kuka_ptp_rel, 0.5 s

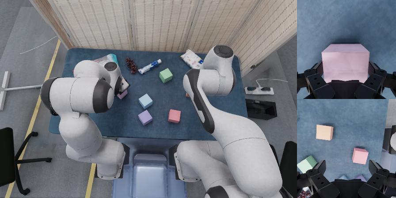R joints 0 -41 1 -153 0 112 45, 328 -245 326, 0 0 -100, -100 0 0, 85. L joints -6 13 2 -150 -1 163 84, 428 224 45, 0 0 -100, -75 66 0, 81. Camera -39 12 1123, 36 0 -93, 3 -100 0

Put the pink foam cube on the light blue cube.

R: PTP_REL {A1 -0.97, A2 6.99, A3 -0.71, A4 -1.39, A5 -0.40, A6 8.36, A7 -0.31}
L: PTP_REL {A1 -0.33, A2 -3.44, A3 0.02, A4 -0.68, A5 0.23, A6 -2.62, A7 -0.59}
L: GRIP(24.7)
